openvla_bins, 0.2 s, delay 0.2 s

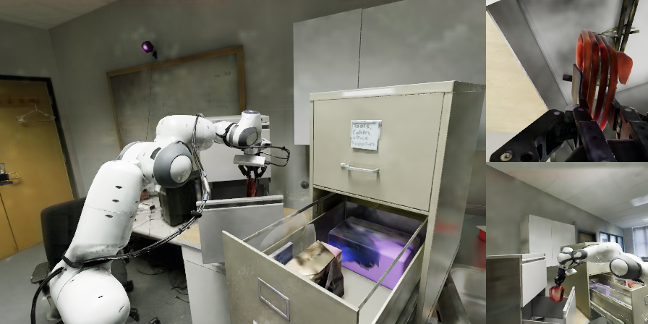R 48 90 1137, 5 85 52, -96 -11 27, 24. Camera 744, -6 -97 -23

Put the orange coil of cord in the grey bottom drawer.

131 164 151 126 134 121 0
